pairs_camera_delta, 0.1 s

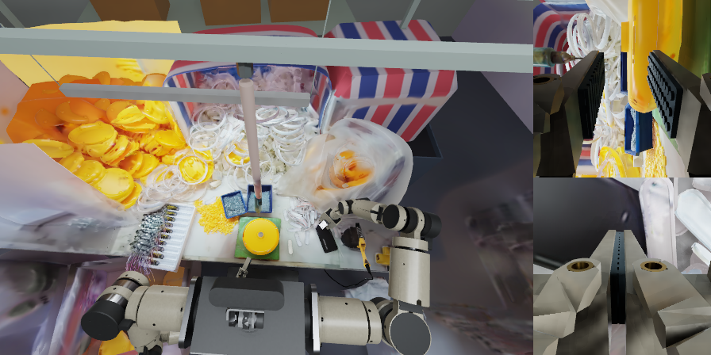R 299 253 1201, -4 42 91, -63 -72 30, 0. L -89 408 1099, 41 -81 43, 2 47 88, 26. Camera 1219, 0 -48 -88

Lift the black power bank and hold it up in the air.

R: position x=-4 y=+0 z=+7 rotation rx=-4.0 ry=-0.2 rz=-5.5 | L: position x=+0 y=+0 z=+0 rotation rx=+0.0 ry=-0.1 rz=+0.0 grip=-1
